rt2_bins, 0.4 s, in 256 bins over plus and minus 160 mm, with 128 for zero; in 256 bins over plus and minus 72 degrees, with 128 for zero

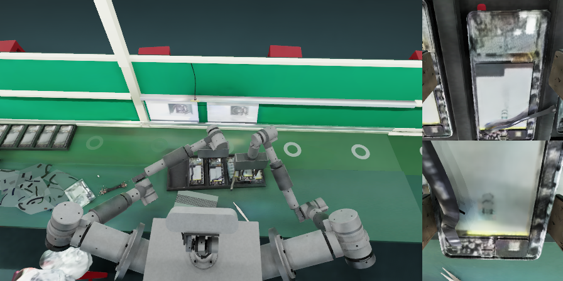R 414 -178 66, -1 2 -100, 9 -100 -2, 76. L 481 -5 66, 6 -1 -100, 6 -100 1, 78. Camera -165 -30 1217, 56 3 -83, 4 -100 -1

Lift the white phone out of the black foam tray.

0 119 193 124 126 128 129 43 113 201 136 128 130 128 0
